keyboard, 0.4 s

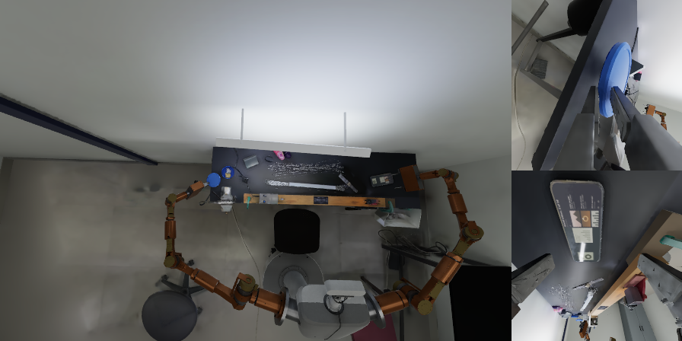R 963 1398 143, -32 94 -7, 18 -2 -98, 84. L -312 1451 127, 66 61 44, 51 -79 33, 11. Camera 1507, 2 99 15, 100 -2 0

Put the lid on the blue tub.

L> d31 r37 w20 x6
